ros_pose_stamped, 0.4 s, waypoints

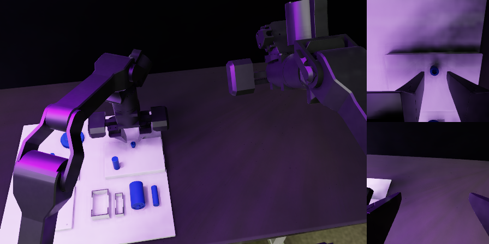R 349 -249 281, 78 2 -63, 2 -100 -1, 85. L 418 33 57, 9 0 -100, -6 -100 0, 28. Camera -121 13 706, 65 -14 -75, -21 -98 0
right_pose: {position: {x: 0.3490, y: -0.2489, z: 0.2812}, orientation: {x: -0.903, y: -0.007, z: -0.430, w: 0.006}}
right_gripper: {position: 0.0853}
left_pose: {position: {x: 0.4176, y: 0.0331, z: 0.0569}, orientation: {x: -0.998, y: 0.031, z: -0.046, w: 0.001}}
left_gripper: {position: 0.0284}

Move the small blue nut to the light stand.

right_pose: {position: {x: 0.3491, y: -0.2490, z: 0.2810}, orientation: {x: -0.903, y: -0.006, z: -0.430, w: 0.006}}
left_pose: {position: {x: 0.4184, y: 0.0335, z: 0.0388}, orientation: {x: -0.998, y: 0.030, z: -0.049, w: 0.001}}
left_gripper: {position: 0.0280}
